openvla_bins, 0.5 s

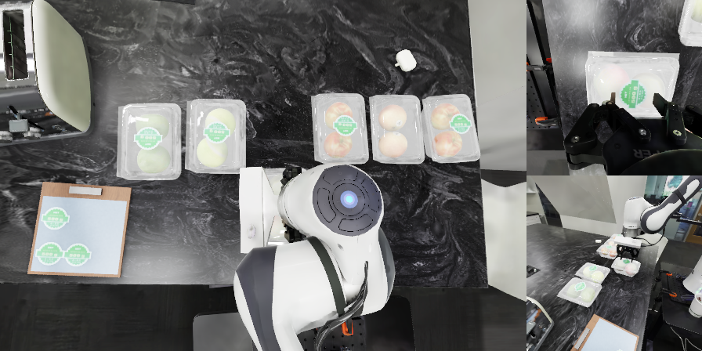R 50 64 611, -10 12 99, -2 -99 12, 68. Camera 700, 11 -13 -99

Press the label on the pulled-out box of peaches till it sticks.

137 139 125 122 125 62 198
